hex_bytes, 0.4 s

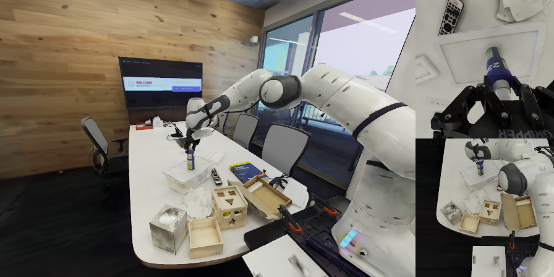R -105 410 902, -12 98 16, -73 3 -68, 49. Camera 656, 1 34 94, 100 -2 0

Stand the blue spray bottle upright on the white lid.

8187FE8378008008009B6
